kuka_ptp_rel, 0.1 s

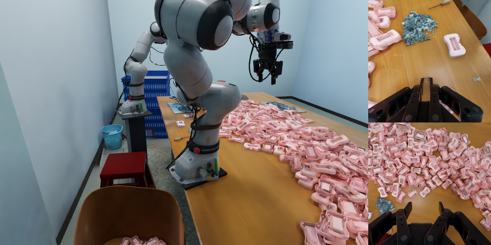R joints 33 -55 -23 -149 -22 106 23, 340 -469 359, 18 0 -98, -2 -100 0, 70. L joints 12 28 -51 -142 -21 160 106, 307 95 30, -27 -40 -87, -84 55 1, 17. Camera -464 -1113 527, 46 81 -36, 87 -49 0

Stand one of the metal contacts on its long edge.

R: GRIP(70.2)
L: PTP_REL {A1 -0.14, A2 0.11, A3 0.13, A4 0.01, A5 -0.01, A6 0.12, A7 0.05}
L: GRIP(0.2)
